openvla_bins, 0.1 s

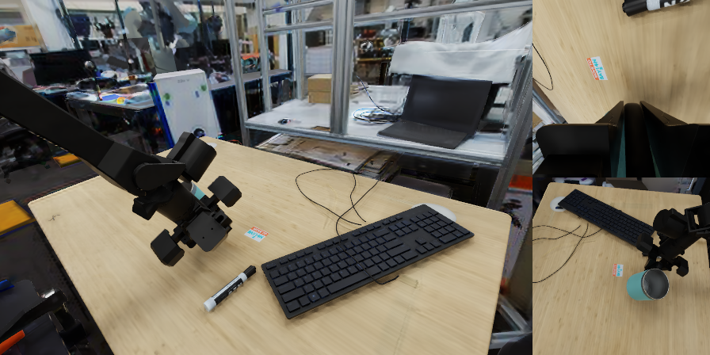R -114 113 564, 25 49 83, -68 70 -21, 15. Camera 430, -9 -88 -47

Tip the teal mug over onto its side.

125 127 127 127 122 115 0
